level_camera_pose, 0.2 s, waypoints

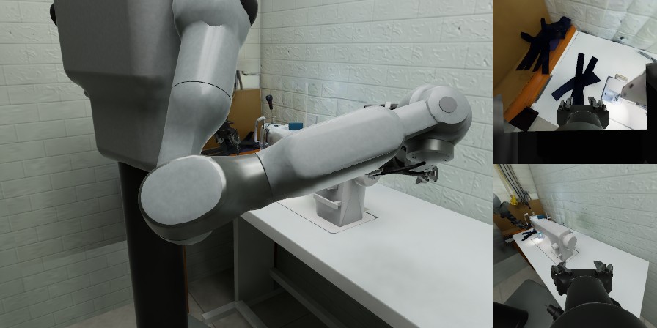R 319 276 733, 19 59 78, 97 1 -25, 89. L -56 399 1354, 25 92 32, 84 -4 -54, 53. Camera 483, 0 31 95, 100 0 0
R580569433519559578597501475089 L486600588525592532584496446053

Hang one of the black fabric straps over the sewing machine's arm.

L486603591519594529585499447053
